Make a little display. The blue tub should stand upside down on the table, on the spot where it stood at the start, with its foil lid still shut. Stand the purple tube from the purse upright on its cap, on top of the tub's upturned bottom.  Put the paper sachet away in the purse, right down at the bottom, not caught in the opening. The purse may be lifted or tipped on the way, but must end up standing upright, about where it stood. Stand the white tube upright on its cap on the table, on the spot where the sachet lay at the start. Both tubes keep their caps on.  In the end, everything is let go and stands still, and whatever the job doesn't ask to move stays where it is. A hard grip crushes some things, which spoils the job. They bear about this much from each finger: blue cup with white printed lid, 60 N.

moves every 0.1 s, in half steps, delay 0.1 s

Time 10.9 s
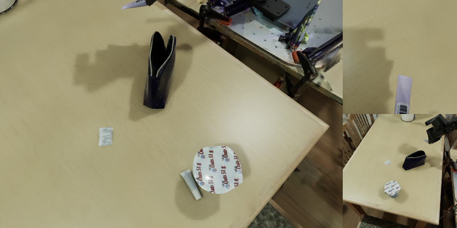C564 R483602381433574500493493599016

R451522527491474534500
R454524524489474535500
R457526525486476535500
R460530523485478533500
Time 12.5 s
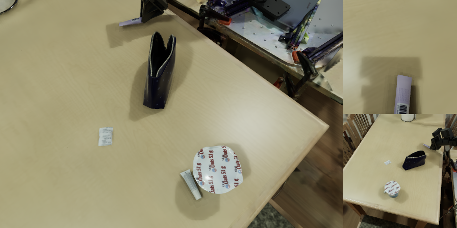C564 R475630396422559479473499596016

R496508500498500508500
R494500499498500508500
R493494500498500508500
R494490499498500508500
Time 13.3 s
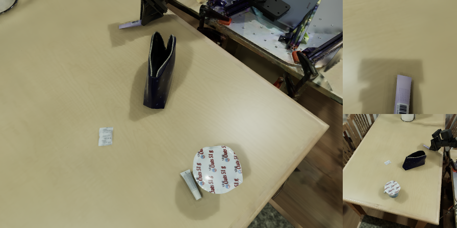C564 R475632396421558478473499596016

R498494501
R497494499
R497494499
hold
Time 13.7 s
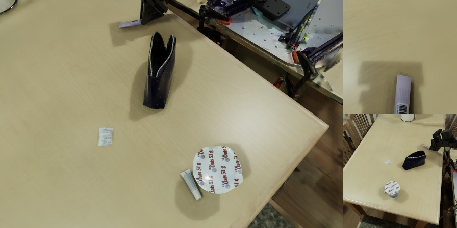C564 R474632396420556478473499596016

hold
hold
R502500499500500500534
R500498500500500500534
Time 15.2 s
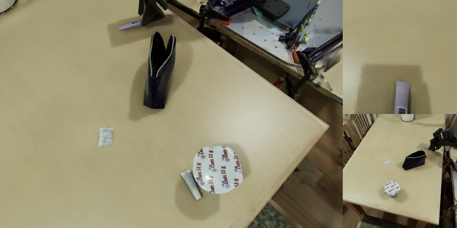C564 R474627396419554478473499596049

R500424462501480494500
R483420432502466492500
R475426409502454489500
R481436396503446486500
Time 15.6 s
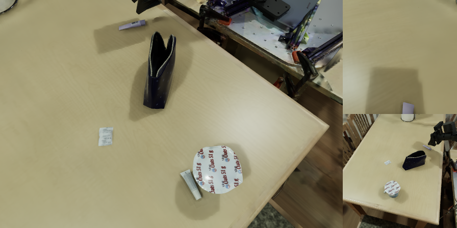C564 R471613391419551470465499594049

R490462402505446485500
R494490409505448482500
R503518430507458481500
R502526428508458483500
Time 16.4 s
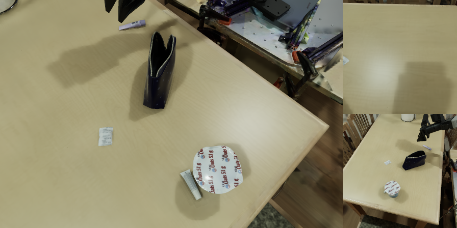C564 R462601366441553439428500570049

R489520431504464495500
R491526425504460495500
R491528423503456493500
R489526434502464496500
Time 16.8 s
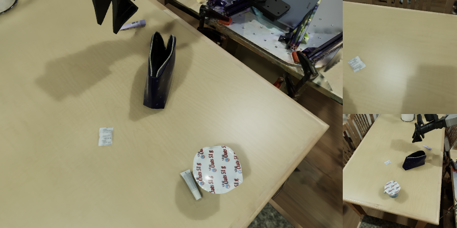C564 R458601354454553428416500554049

R494534428502460496500
R500540422502456496500
R497536431502462496500
R501544426502460496500
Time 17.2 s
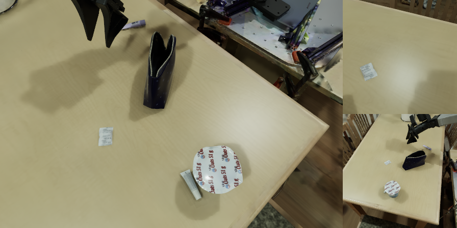C564 R455603344466552422408499540049

R507548425501458494500
R505546433501464494500
R513558435501464494500
R520562442503466493500
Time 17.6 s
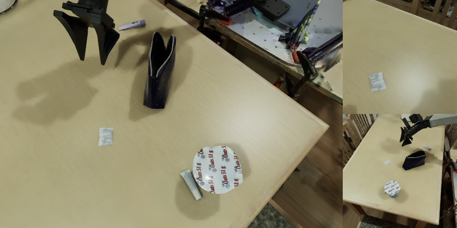C564 R453607333481551416402498521049

R516560443502466496500
R517556452502472496500
R518552460502476496500
R517546468502480496500
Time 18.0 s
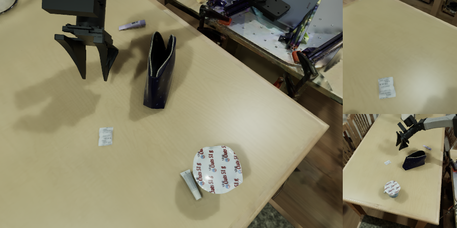C564 R454612325492550414400498507049

R513542473501482497500
R513540475501484497500
R514538477501486494500
R511538476501488494500
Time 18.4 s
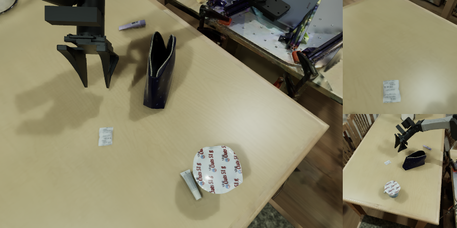C564 R454615323497550413400497501049

R513538475501488494500
R514540477502488496500
R513536483504490495500
R513534487504494495500
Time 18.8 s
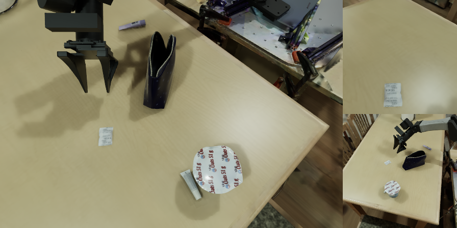C564 R454616320501549413400496497049

R511530491503496493500
R510528494503496493500
R510528494503496493500
R510528494503496493500
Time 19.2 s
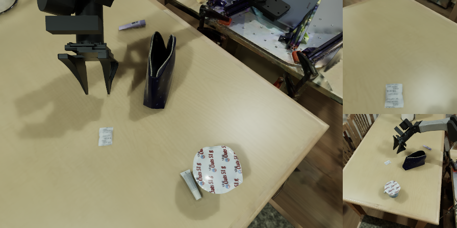C564 R455616320501549413400496496049

R508526495502496496500
R508520495
R503508498
hold
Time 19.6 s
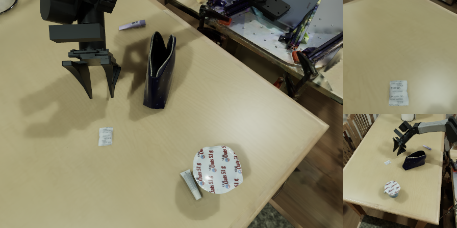C564 R456621319504551414400499495049

R497494499
R496496500
R496496500
R496496500
R497496499
hold
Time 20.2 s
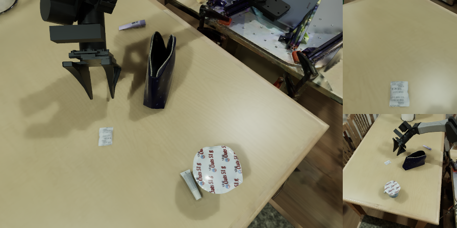C564 R456620319504550414400499494049

hold
R500504488
R503510475
R504524450
R507536432500500500500
R505536440
R502536451
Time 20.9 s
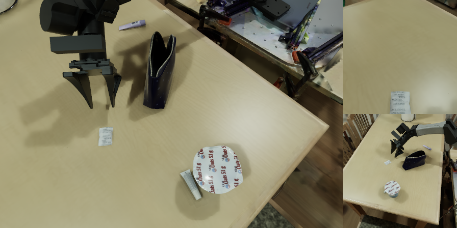C564 R458624310507549413400498491049

R496530464502504499500
R488524470501506502500
R486520478501506502500
R489522486503506501500
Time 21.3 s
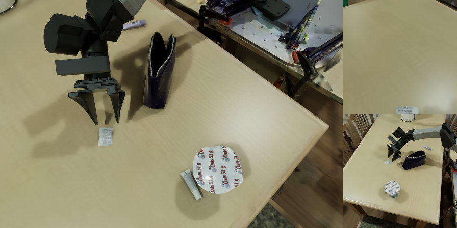C564 R459627305509549413401499490049

R489524490503506501500
R494526490503506501500
R496524493503506501500
R495522492
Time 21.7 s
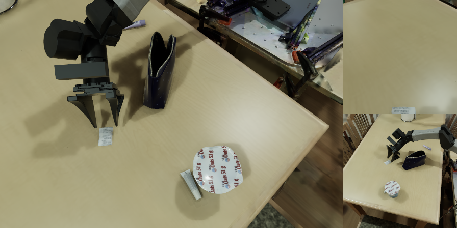C564 R458629304508549413400499491049

R495526492
R494530494
R495530496
R496524498
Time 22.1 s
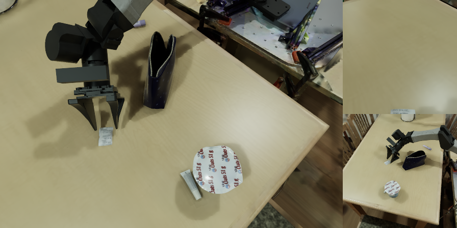C564 R458631303507549413400499491049

R496516498
R496512498
R496512498
R496512498
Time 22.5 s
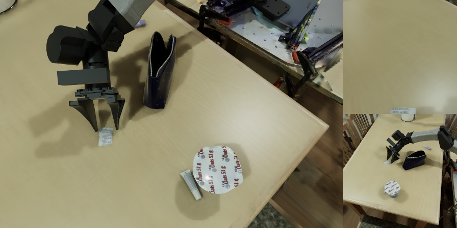C564 R458632303507549413400498491049

R498512501
R501514502
R502514503
R502512503
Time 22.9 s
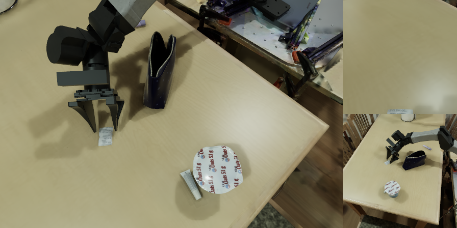C564 R457632302505550413400498493049

R502508503
R501504502
hold
hold
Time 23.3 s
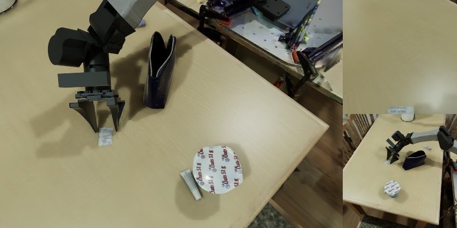C564 R457633302505550414400498493049

R501504502
R500508500
R500508500
R500506500
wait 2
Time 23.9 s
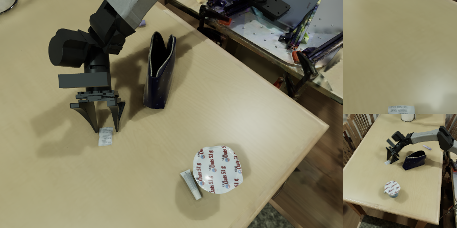C564 R458634302505550414400499493049

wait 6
R500502500500500500495
R500502500500500500495
R500504500500500500490
R498502501501500502490
R501502502501500502490
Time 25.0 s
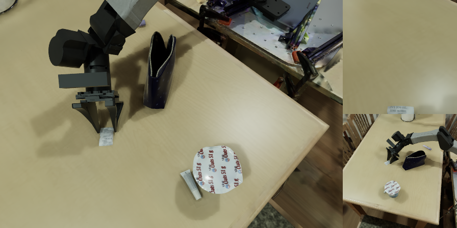C564 R458634302506549413400499493033

R499502503501500502490
R499502503501500502495
R497502502503500501490
R497502502503502501495
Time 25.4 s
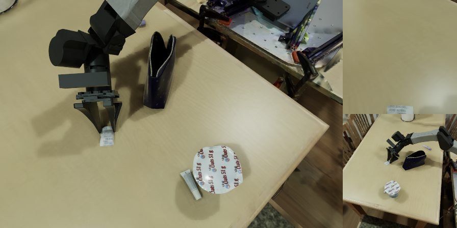C564 R458634302506549413400499492031

R497502502501500502495
R497502502501502502495
R497502502501500502505
hold
hold
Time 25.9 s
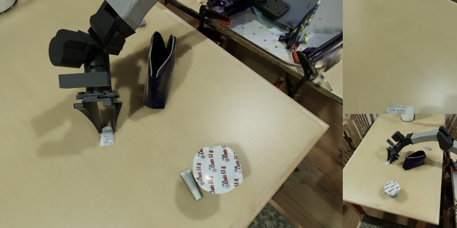C564 R458634302507549413400499492031

R499484503
R499466503
R495438518506512498500
R493410533510522494500
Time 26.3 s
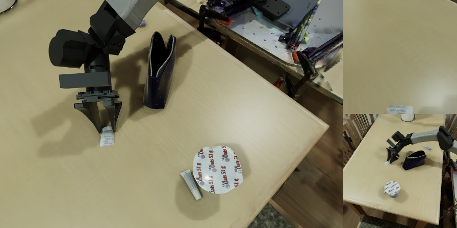C564 R458634302506550414400499492031

R489388554515536490500
R486368568515544486500
R482354573513550487500
R481352571510554486500
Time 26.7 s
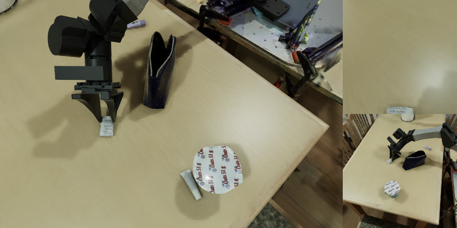C564 R457626310494560420400503509031

R495366570511556484500
R510384565512556481500
R527398561512556481500
R535404556512556481500
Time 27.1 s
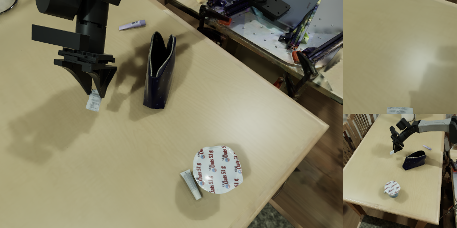C564 R455613318479566428405505532031

R542404551510558482500
R543402546506558484500
R555404541506558484500
R560406538504558483500
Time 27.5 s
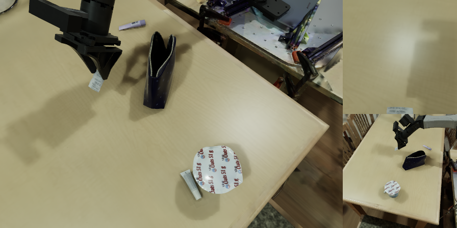C564 R459605327465575445420506560031

R562412539504558483500
R566418541504558481500
R569422541504560481500
R572424542503560482500
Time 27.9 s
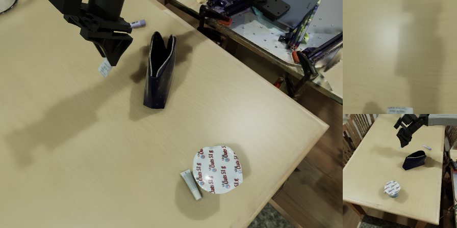C564 R467599332458582461438506579031

R572420539501560483500
R573410537498560485500
R575410536496562486500
R579416535496562486500
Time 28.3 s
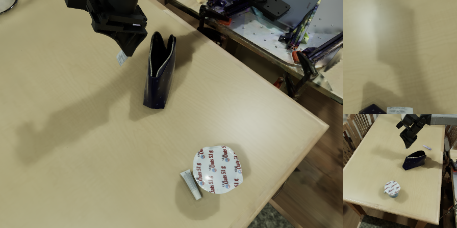C564 R476595337458588479462504592031

R589430536496562486500
R597442533496562486500
R598454530496556486500
R591466528496550486500
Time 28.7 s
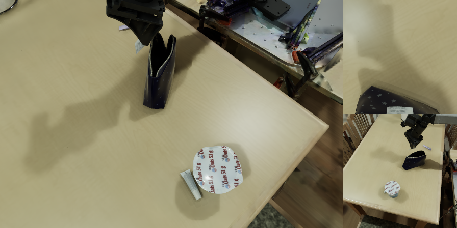C564 R486592340459591492484501599031

R580476525495544489500
R563478521495536492500
R553474516491530494500
R544466510489526498500
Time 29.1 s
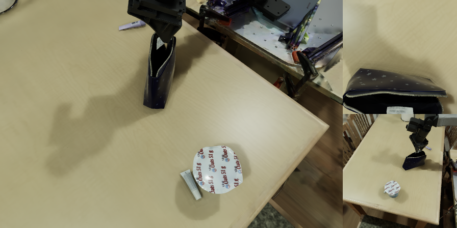C564 R496594343464593503501497600031

R539464509489522498500
R537462505487520499500
R535464506487518499500
R535466506489518498500
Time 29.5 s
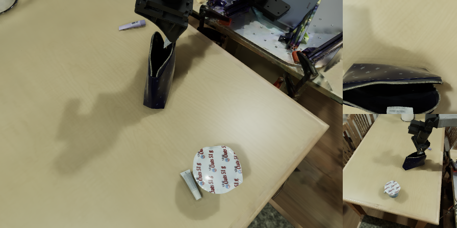C564 R500595344467594507510496599031

R534466505489516498500
R530464502488514500500
R525464503488510500500
R520462502487508501500
